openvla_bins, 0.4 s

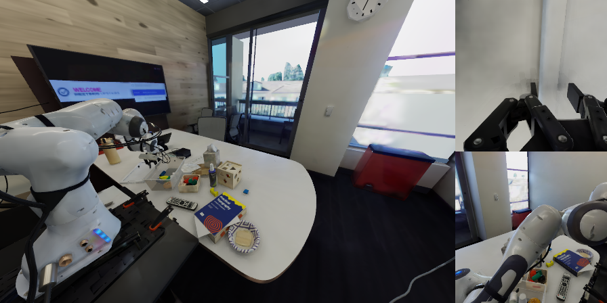R -678 147 1161, -19 87 45, -98 -13 -16, 46. Camera 660, -1 -90 -44

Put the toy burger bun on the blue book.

137 83 98 127 134 122 135
